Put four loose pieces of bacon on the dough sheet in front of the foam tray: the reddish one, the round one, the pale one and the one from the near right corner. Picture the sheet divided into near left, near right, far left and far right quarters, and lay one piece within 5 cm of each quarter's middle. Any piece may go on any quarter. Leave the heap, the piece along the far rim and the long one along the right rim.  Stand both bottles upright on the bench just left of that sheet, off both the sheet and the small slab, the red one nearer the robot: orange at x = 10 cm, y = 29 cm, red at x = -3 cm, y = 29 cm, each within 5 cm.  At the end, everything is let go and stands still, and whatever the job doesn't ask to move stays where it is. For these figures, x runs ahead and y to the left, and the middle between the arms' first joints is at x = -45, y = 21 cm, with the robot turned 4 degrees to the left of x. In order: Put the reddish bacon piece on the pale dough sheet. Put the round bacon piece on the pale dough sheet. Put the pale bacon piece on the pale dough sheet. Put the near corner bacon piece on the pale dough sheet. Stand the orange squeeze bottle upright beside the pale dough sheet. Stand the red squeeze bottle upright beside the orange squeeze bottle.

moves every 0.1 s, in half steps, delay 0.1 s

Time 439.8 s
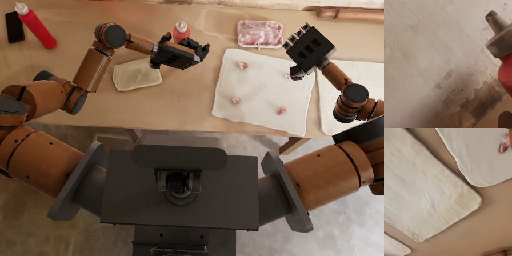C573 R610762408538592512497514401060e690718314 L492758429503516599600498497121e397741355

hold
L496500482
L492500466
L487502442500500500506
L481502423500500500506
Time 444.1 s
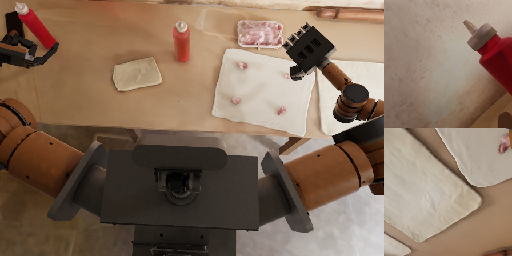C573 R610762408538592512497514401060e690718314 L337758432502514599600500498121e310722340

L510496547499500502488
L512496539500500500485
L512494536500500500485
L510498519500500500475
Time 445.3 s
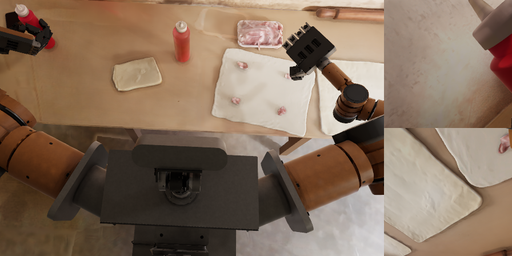C573 R610762408538592512497514401060e690718314 L341757444502514599600500498035e314715351

hold
hold
L500486500
L500474500
L500460500
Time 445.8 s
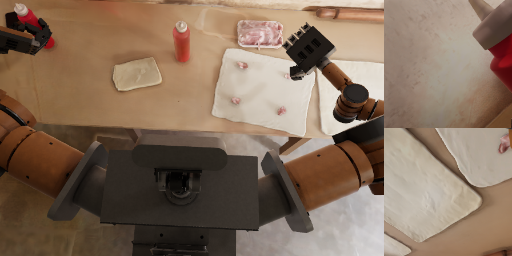C573 R610762408538592512497514401060e690718314 L341755444502514599600500498035e314714351

L500446500
L500454500
L500468500
L502484501
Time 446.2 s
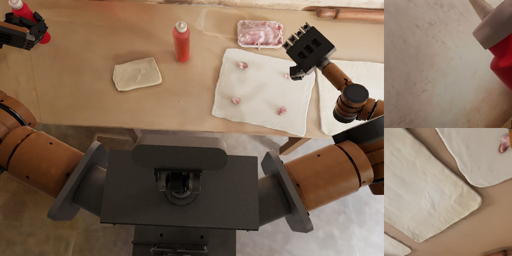C573 R610762408538592512497514401060e690718314 L341746444502514599600500498035e312712351

L502496501
hold
hold
L517498494
L535498490500502500500
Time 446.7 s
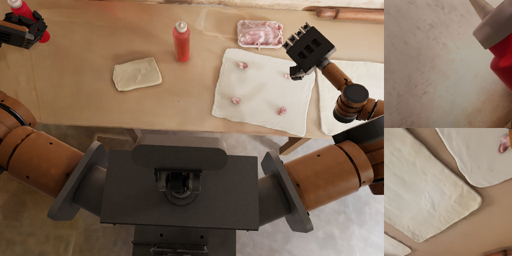C573 R610762408538592512497514401060e690718314 L342745443502514599600500498035e312712351

L564502481500506500500
L589500472500508500500
L602500465501510498500
L610500463501512498500
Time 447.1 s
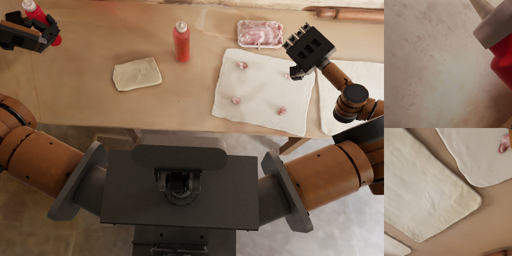C573 R610762408538592512497514401060e690718314 L358745439506515599600500494035e312718347

L611498466500510500500
L614498465500510500500
L611500466501510498500
L611500466501510498500
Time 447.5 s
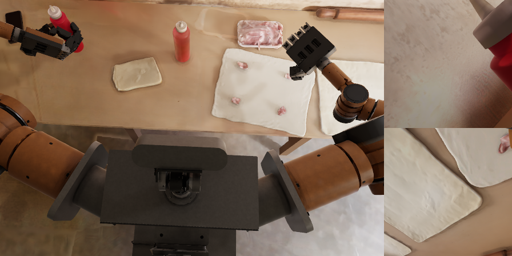C573 R610762408538592512497514401060e690718314 L382745431513515598599500487035e314722346

L615498463500512500500
L615498463500512500500
L612498464500510500500
L612498464500510500500e540510531
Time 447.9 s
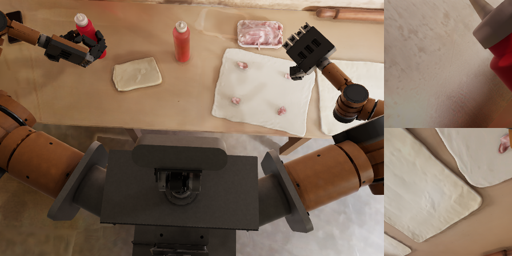C573 R610762408538592512497514401060e690718314 L407745423520515597598499479035e319723350

L614496465501510498500e551518536
L615492466502510497500
L616496464501512498500
L615494466501512498500
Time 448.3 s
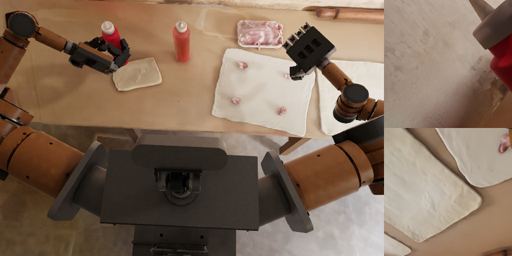C573 R610762408538592512497514401060e690718314 L431746415527516595596499473035e329725357

L614494465501510498500
L614494465500510500500
L616494464500512500500
L616494464501510498500e605524517
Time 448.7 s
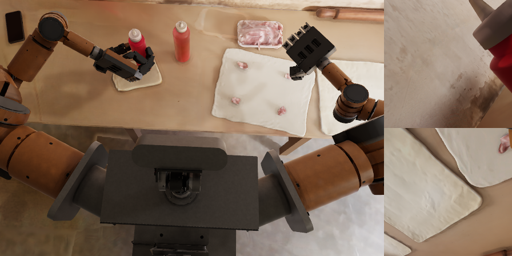C573 R610762408538592512497514401060e690718314 L456746408534516593594499465035e347730364

L617494463499510497500e606522511
L617494463499510497500
L598504468501510498500
L587512471500510500500
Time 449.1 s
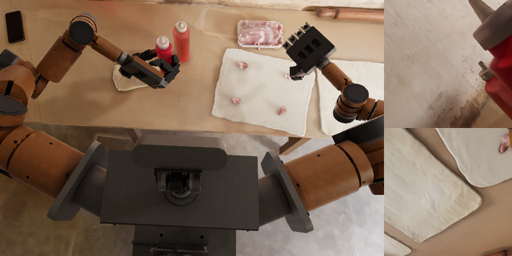C573 R610762408538592512497514401060e690718314 L480746401541516590591498459035e368733367

L551534483
L520550493
L506542497
L501528498
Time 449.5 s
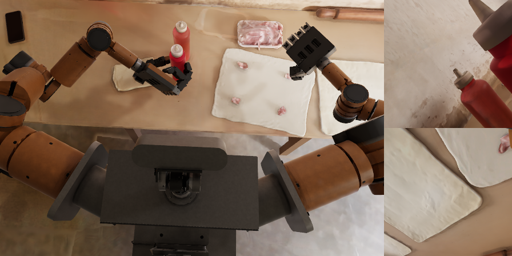C573 R610762408538592512497514401060e690718314 L489753398544516588590498456035e376736364

L500522500e502516485
L501518498e502514488
L501508498
hold
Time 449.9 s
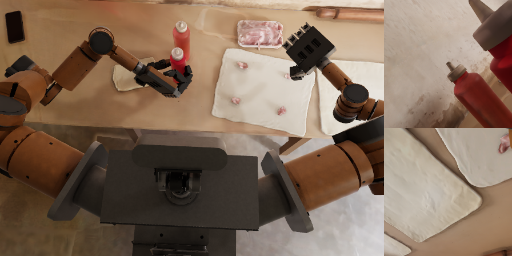C573 R610762408538592512497514401060e690718314 L490757397544516588590498456035e376738362

hold
hold
L500502500500500500540
L500500500500500500540
L500500500500500500515
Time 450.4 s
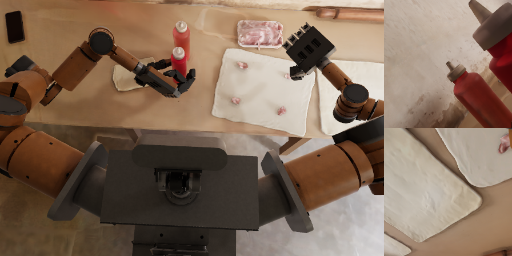C573 R610762408538592512497514401060e690718314 L490757397544516588590498456068e376738362

hold
hold
hold
hold
L494500503500500500540
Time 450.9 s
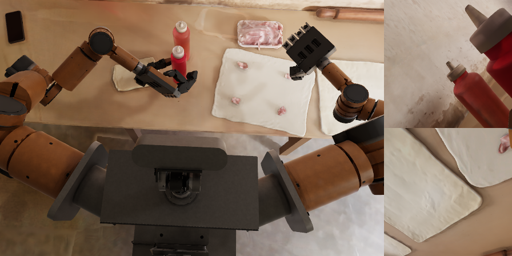C573 R610762408538592512497514401060e690718314 L490757397544516588590498456076e376738362

L484500507500500500540
L490500506500500500518
hold
hold
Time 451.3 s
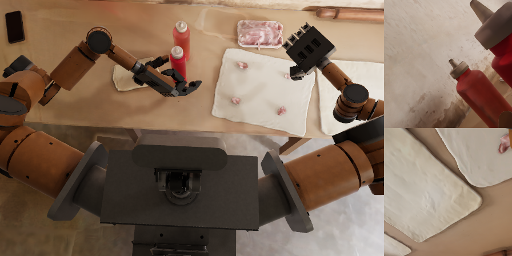C573 R610762408538592512497514401060e690718314 L488757398544516588590498456120e374738362

hold
hold
L490500485
L479500472
L464502454500500500506
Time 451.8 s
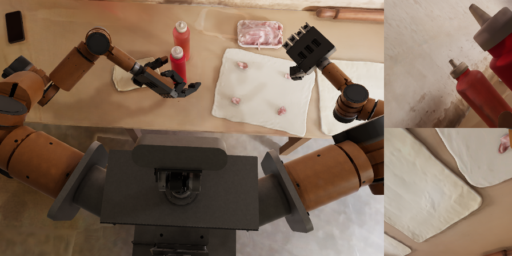C573 R610762408538592512497514401060e690718314 L486757396544516588590498456121e372739361

L452502439500500500506
L437498458
L424490480
L438492495
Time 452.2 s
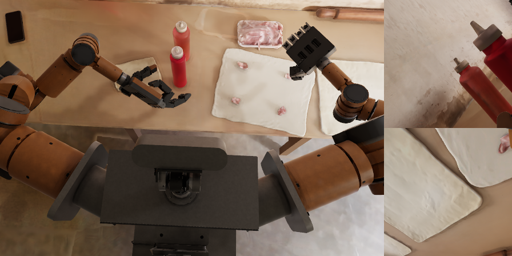C573 R610762408538592512497514401060e690718314 L475756386544516588590498455127e360741358

L455494502
L476496502
L495500502
hold
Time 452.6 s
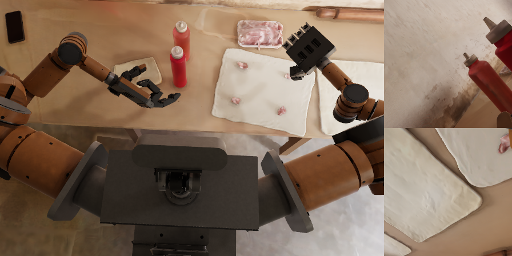C573 R610762408538592512497514401060e690718314 L467755386544516588590498456127e352739357

hold
hold
hold
hold
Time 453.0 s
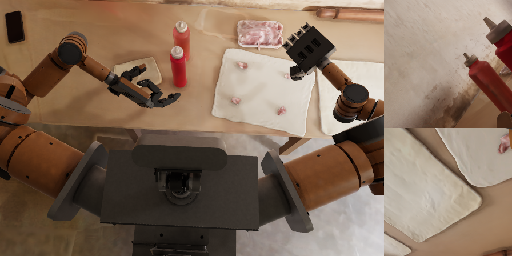C573 R610762408538592512497514401060e690718314 L467755386544516588590498456127e352739357

hold
hold
hold
hold
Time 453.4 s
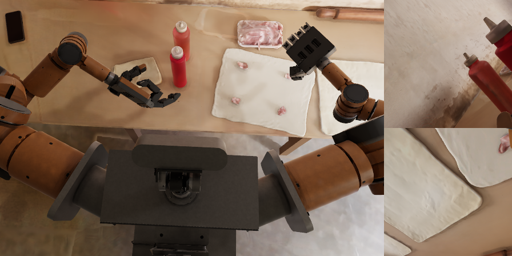C573 R610762408538592512497514401060e690718314 L467755386544516588590498456127e352739357

hold
hold
hold
hold
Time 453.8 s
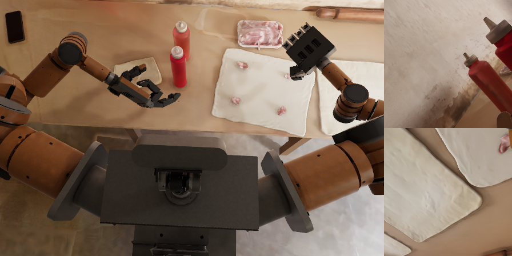C573 R610762408538592512497514401060e690718314 L467755386544516588590498456127e352739357

done
